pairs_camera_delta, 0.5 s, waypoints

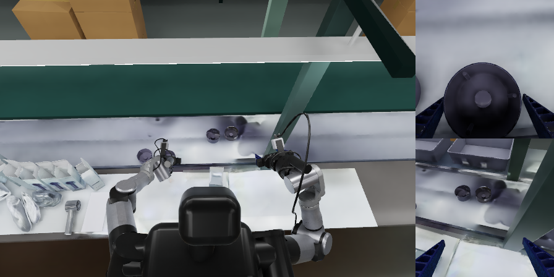R 271 63 1122, -27 -33 90, 95 -23 19, 103. L -235 117 1467, 1 -14 99, 100 2 0, 103. Camera 1321, 2 -54 -84

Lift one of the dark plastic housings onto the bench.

L: position x=-1 y=-3 z=+5 rotation rx=+0.0 ry=-0.3 rz=+0.1 grip=-12
